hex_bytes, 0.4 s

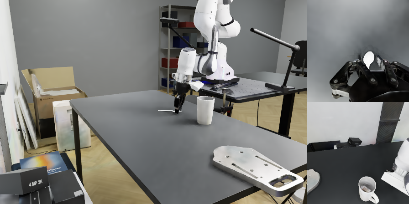R 142 401 1318, -12 99 5, -39 0 -92, 47. Camera 417, 0 26 97, 100 0 0

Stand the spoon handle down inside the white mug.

8008008007F77F2800ECC
